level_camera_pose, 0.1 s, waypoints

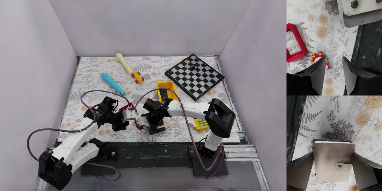R 61 909 345, -33 93 -14, -41 -1 91, 75. L -107 844 329, 65 75 11, 17 -1 -98, 35. Camera 953, 0 85 53, 100 1 0
R515727336467593486459499591075 L473711332565575511517499402035

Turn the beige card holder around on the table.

R512727331476592470424501565065 L473711332565575512518500402034
